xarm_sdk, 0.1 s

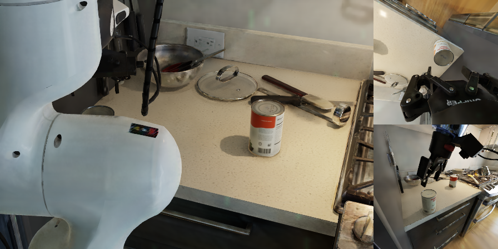R 467 240 170, 29 16 -94, -46 89 1, 88. Camera -367 -284 698, 79 30 -53, 35 -94 0
arm.set_servo_cartesian([466.7, 240.0, 169.9, 179.5, 19.4, -152.4])
arm.set_gripper_position(846)

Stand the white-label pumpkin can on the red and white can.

arm.set_servo_cartesian([470.8, 240.5, 164.9, 179.9, 20.0, -152.5])
